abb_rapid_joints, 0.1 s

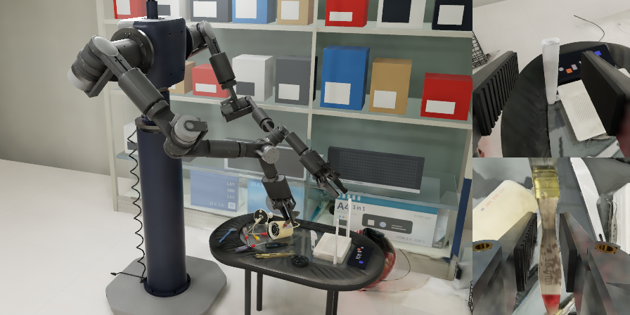R joints -43 85 25 -55 48 56 -41, 565 -42 97, 27 31 -91, 96 -14 23, 17. L joints -117 -97 147 -57 25 35 -55, 739 36 193, 76 -32 -57, -39 -92 -1, 49. Camera 953 -1674 947, -33 88 -34, 94 35 0
T_ROB_R: MoveAbsJ [-42.6,84.6,24.9,-55.1,47.6,55.8,-40.6], vmax, fine, tool0;
T_ROB_R: g_MoveTo 17.4;
T_ROB_L: MoveAbsJ [-116.7,-96.9,147.5,-57.3,24.9,34.9,-55.4], vmax, fine, tool0;
T_ROB_L: g_MoveTo 48.8;

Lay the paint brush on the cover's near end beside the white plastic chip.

T_ROB_R: MoveAbsJ [-42.9,83.9,18.6,-63.9,43.8,57.5,-29.1], vmax, fine, tool0;
T_ROB_R: g_MoveTo 3.1;
T_ROB_L: g_MoveTo 50.6;
